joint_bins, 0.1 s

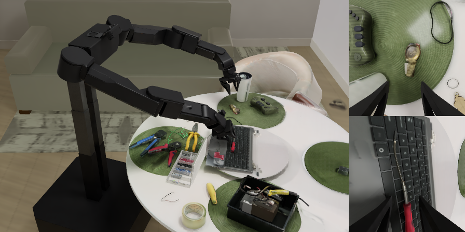R joints -68 -6 97 -25 -24 26 12, 654 62 74, 53 36 -77, 82 0 57, 39. L joints 63 -46 -72 46 53 -38 -46, 577 423 118, 34 -8 -94, -66 -73 -18, 46. Camera 909 -1469 1244, -28 78 -56, 94 34 0

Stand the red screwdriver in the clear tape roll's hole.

129 127 128 132 129 127 124 102 128 128 128 128 128 128 128 122
